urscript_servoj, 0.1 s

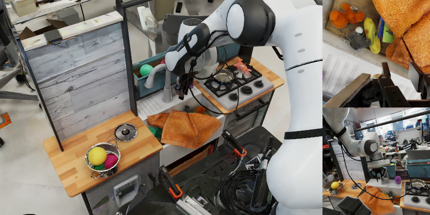R joints -21 53 8 -95 -9 148 -36, 651 -141 101, 2 3 -100, -47 88 2, 33. Camera -83 422 992, 59 -36 -72, -52 -85 0
servoj([-0.3616, 0.9194, 0.1448, -1.6629, -0.1593, 2.5877, -0.6298])
rq_move(162)

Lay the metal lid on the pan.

servoj([-0.2662, 0.8885, 0.1097, -1.7438, -0.1126, 2.7101, -0.4084])
rq_move(160)
